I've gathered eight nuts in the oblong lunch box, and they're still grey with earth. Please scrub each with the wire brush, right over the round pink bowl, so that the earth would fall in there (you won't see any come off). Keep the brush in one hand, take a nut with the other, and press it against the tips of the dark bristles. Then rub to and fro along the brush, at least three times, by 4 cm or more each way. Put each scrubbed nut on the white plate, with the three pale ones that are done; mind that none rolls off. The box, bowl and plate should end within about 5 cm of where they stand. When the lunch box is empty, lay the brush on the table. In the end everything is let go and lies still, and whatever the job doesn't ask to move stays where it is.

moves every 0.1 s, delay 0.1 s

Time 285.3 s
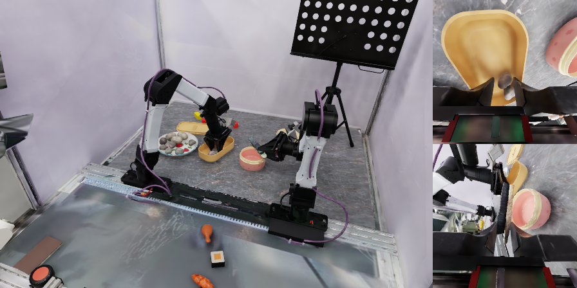C534 R550677502421521557539590521032 L505698531531595505572480434046

L501500500500500500460
L501500500500500500466
L500500500500500500466
L500500500500500500466
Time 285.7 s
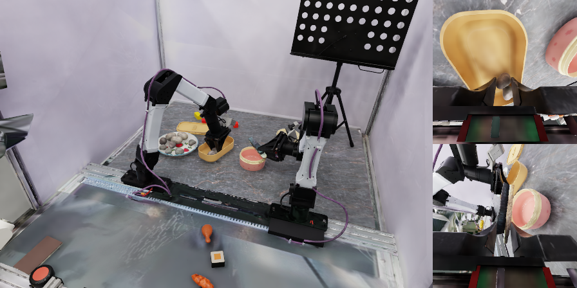C534 R550677502421521557539590521032 L505698531531595505572480434035

L496489499498500502490
L491479498497501503490
L489466500498500502490
L491455504
L497436515511494491490
L502418527521488481490
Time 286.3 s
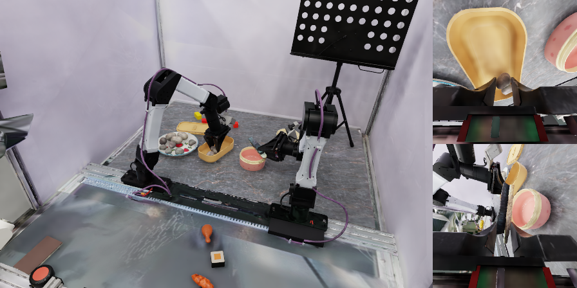C534 R550677502421521557539590521032 L504693530528596502573480435035

L516400532533479471490
L527393532538472465490
L546408518537470463490
L562423506534470463490
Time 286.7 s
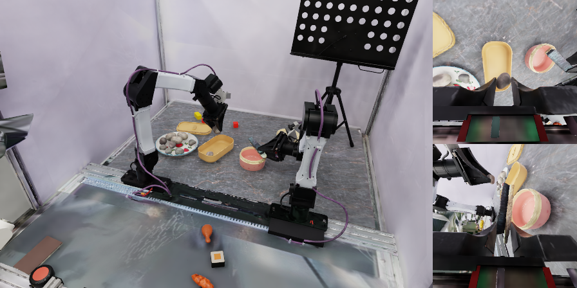C534 R550677502421521557539590521032 L510663537549578540579479443035

L568441495530471466490
L565448492527470468490
L556462494525472471490
L550479494522475474490
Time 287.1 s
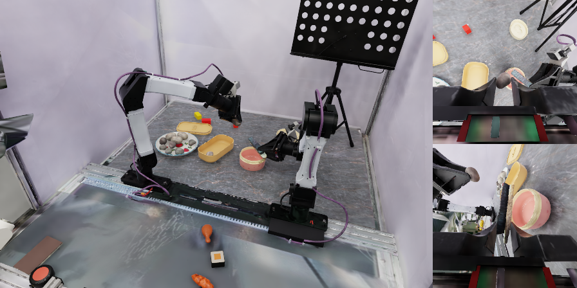C534 R550677502421521557539590521032 L532652528557550565582472450035

L536509491515484486490
L526529488510491495490
L513519495507494497490
L505504502505495496490
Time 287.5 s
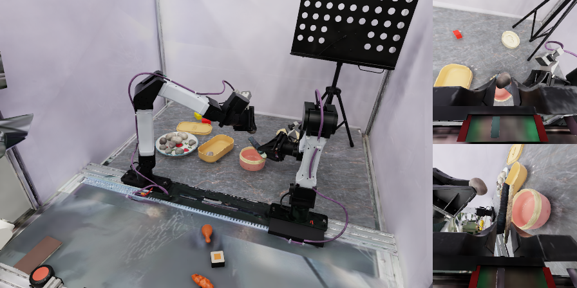C534 R550677502421521557539590521032 L543662521554541573584475452035

L500489508504495494490
L500483509503495493490
L499485508503496495490
L498487507503496495490
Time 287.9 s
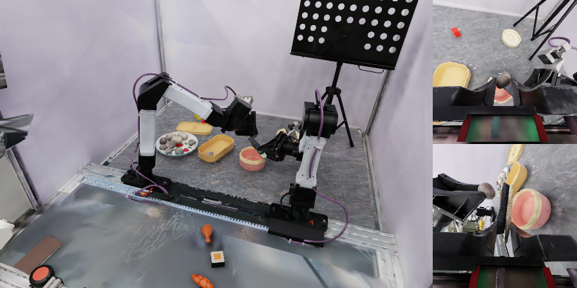C534 R550677502421521557539590521032 L543663521553539575585475453035

L499488506502497496490
L499490504501498497490
L498493502
L499494500
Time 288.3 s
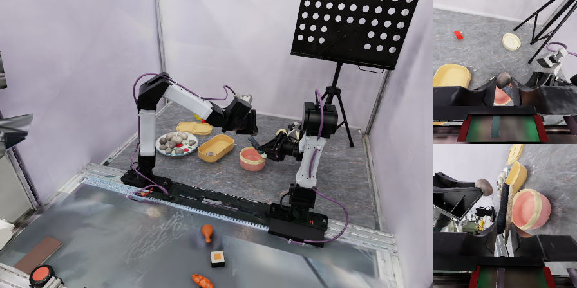C534 R550677502421521557539590521032 L544661522553537577585473455035

L499494500
L499495500
L499497500
L500499500
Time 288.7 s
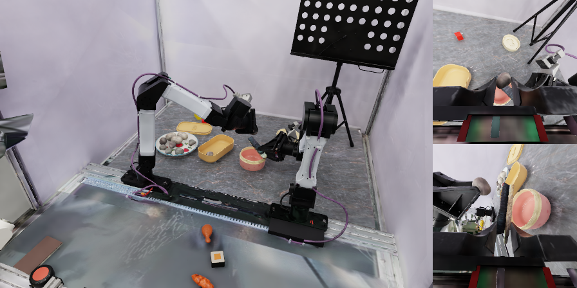C534 R550677502421521557539590521032 L543659522553536577585472455035

hold
L500502500
L500502500
L500502500
L500502500
L500502500
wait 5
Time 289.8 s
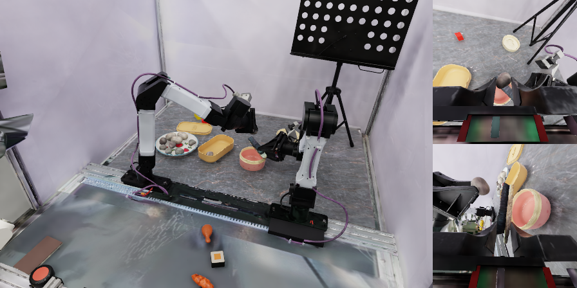C534 R550677502421521557539590521032 L543659522553536577585472455035

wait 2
L498503491500502499490
L495506483500504499490
L497512474500506498490
L500515470501508496490
L506512473501507496490
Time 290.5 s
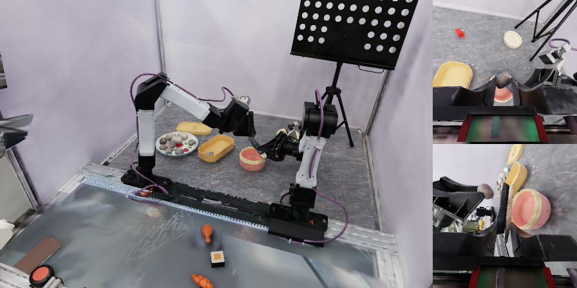C534 R550677502421521557539590521032 L541664518554538575584474452035

L507511481501505497490
L507504490500503497490
L505505494
L503507495
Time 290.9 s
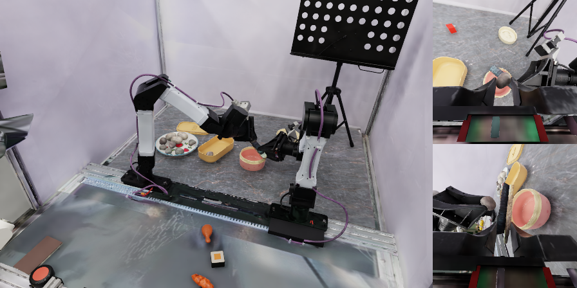C534 R550677502421521557539590521032 L542665515558536573582472449035

L502507495
L502508495
L502508495
L502508495
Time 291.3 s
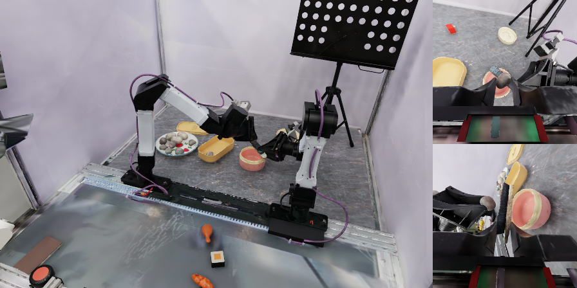C534 R550677502421521557539590521032 L542665515558535573581471449035

L502507495
L501506497
L500504499
hold
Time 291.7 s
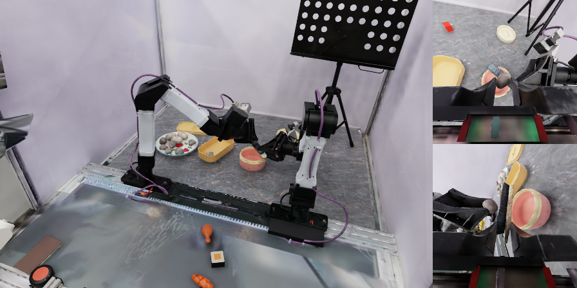C534 R550677502421521557539590521032 L543667513559536572581472448035

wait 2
R500495501505499499490
R500490503509498499490
R499493501507498499490 L497500510501497501490
R498497497503497500490 L494500519501495501490
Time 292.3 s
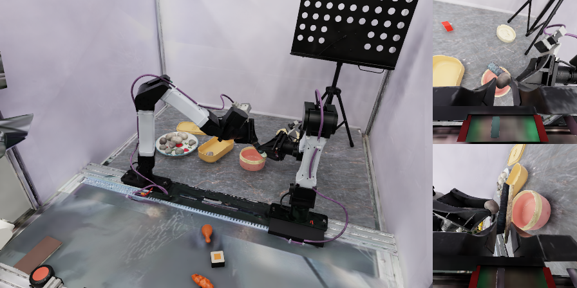C534 R550676502421520558539589524032 L543666513559535573581471448035

R497499494501496501490 L486501536500491501490
R496500493500496501490 L479501552500486501490
R497499495500496501490 L482501543500488502490
R498498497501497501490 L489502522501494502490
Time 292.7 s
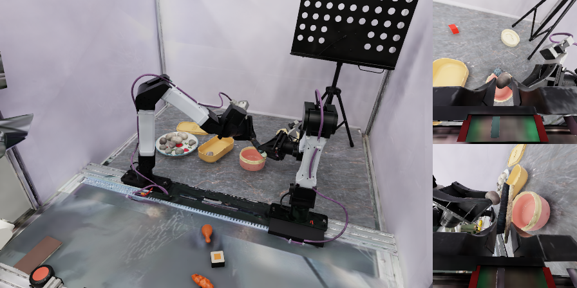C534 R550676502421519558539589524032 L540666524553535578585470456035

R499497498502498501490 L505502479501505503490
R500497500502499500490 L516502451501512503490
R500497502502500500490 L518503444501514503490
R501497503503501499490 L516503447500514502490
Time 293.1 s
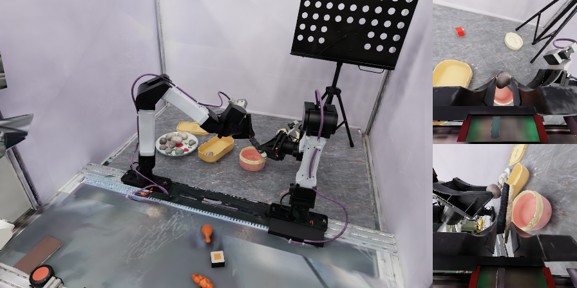C534 R550676502420519557539589524032 L543666515558534574582471450035

R500498500502499500490 L500504492499503502490
R498499497500498501490 L489503529500493503490
R498500495499497501490 L480503553499487503490
R496500493499496502490 L473503567500482503490
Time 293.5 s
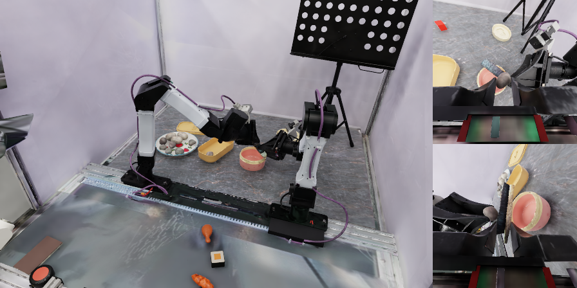C534 R550676502421519558540588525032 L544666514560534573580470449035

R497499494499496502490 L479503545500487503490
R498498497500497501490 L489503519501494503490
R499497498501498501490 L504503478501505503490
R500497500501500501490 L514503452501512503490
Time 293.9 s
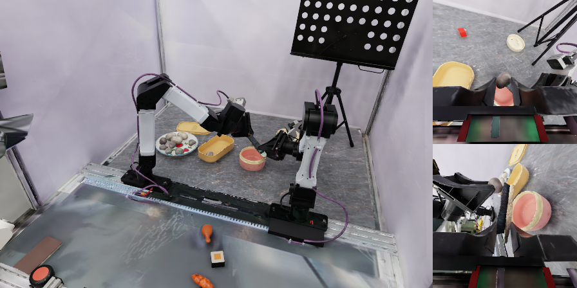C534 R550676502420519557539589524032 L540666523553534578584469456035

R500497501 L516503445501514503490
R501496502502501500490 L514504449500514503490
R499498499501499500490 L500505491500503503490
R498500496500498501490 L488505528500493504490
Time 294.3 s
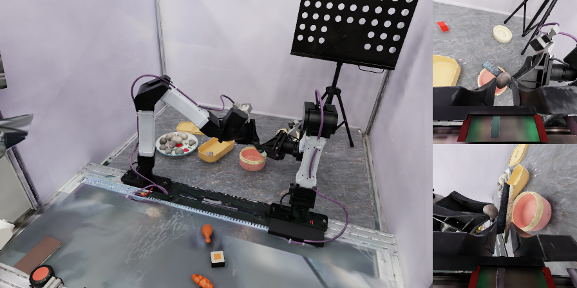C534 R550675502420519558539589525032 L545665509563534570578470445035

R497501495499497501490 L479504553500486504490
R496501493498496502490 L472504566500482504490
R497500494499496502490 L478504545500488504490
R498498496500497501490 L488504519501494504490
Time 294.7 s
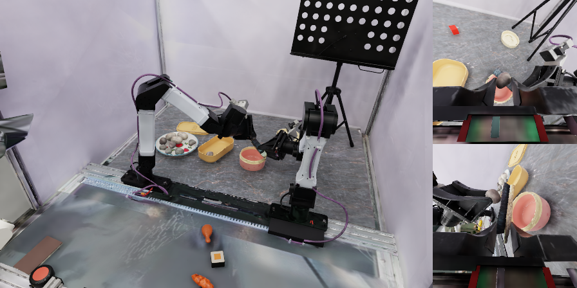C534 R550676502421519558539589524032 L540666524553534578584469456035

R498498498 L504504478501505504490
R499498500501499501490 L514504452501512504490
R500497501501500500490 L516504445501514504490
R501497502 L513504449500514504490
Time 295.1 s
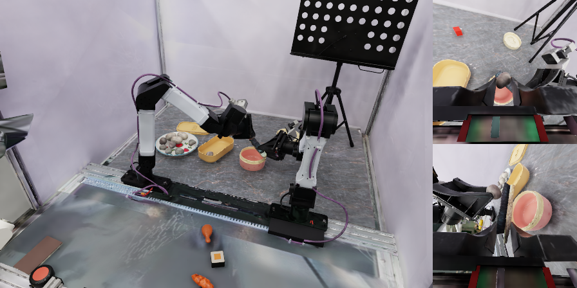C534 R550676502420519557538589524032 L543665515558533574581469450035

R499498499 L499505492500503504490
R498499497500498501490 L487505529500493504490
R498500495500497501490 L478504554500486504490
R497500493499496502490 L472504565500483504490
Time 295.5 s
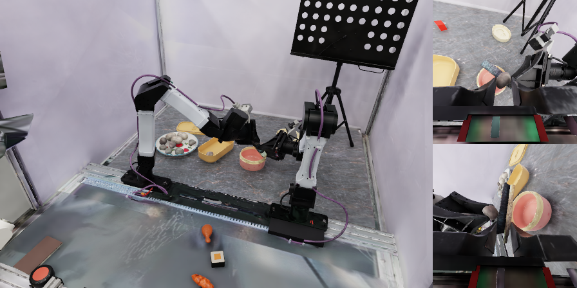C534 R550676502421519558539589524032 L544665514560534573580469449035

R497499495500497502490 L479504543500488504490
R498498497500498501490 L488504518501495504490
R499498499 L504504478501505504490
R500498500501500500490 L514504452501512504490
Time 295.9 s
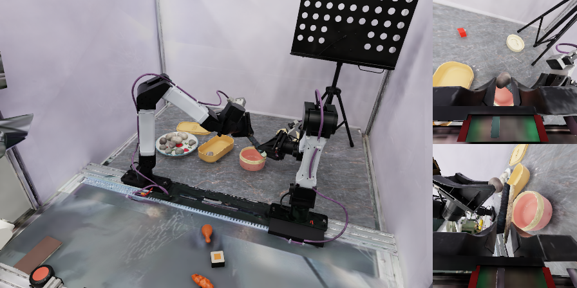C534 R550676502420519557538589525032 L539666525552534578585469457035

R500497501 L516504445501514504490
R501496502502500500490 L513504449500514504490
R499497500501499500490 L498504494500502504490
R498498497500498501490 L487504530500492504490
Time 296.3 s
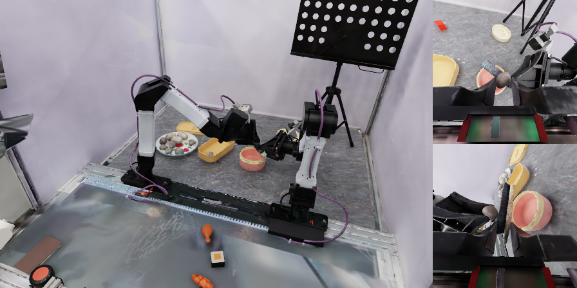C534 R550676502420519557538589524032 L545666508563534570578469445035

R497499495500497501490 L478504554500486504490
R496499493499496502490 L472504567501482504490
R498502496498498501490 L472499548501486505490
R500505499496501500490 L475494524501492507490
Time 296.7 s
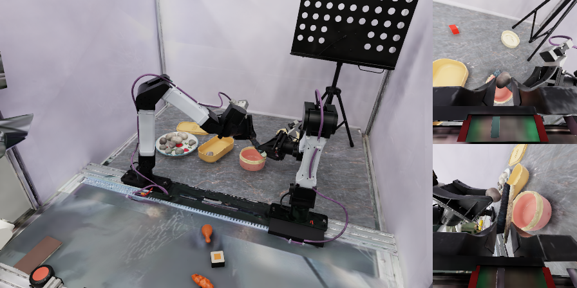C534 R550676502420519557538589524032 L540666525553534578585469457035

R501506500496502500490 L464495503490502515490
R501505500496502500490 L450493497480508522490
R501504500 L431493494472513522490
R501504501 L420493495468514518490
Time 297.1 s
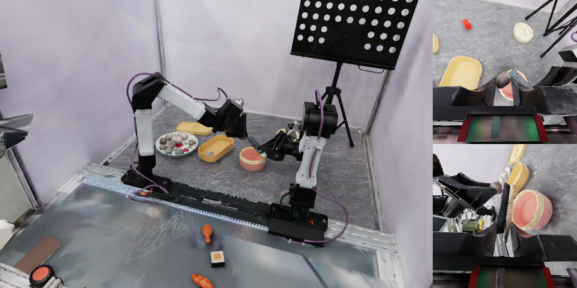C534 R550676501420519557538590523032 L529667526548552570588477457035

R501504500 L410504488465516518490
R501504501 L406516481464519520490
R501504500 L403524476463521521490
R501503500 L402524472462522520490
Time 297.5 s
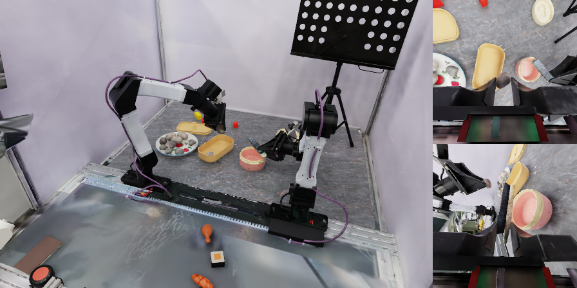C534 R550676501420520557538590522032 L502667530544576547588475458035

R501502500 L403518475465522519490
L406509478468521516490
L427500497480514511490
L446495515489507508490
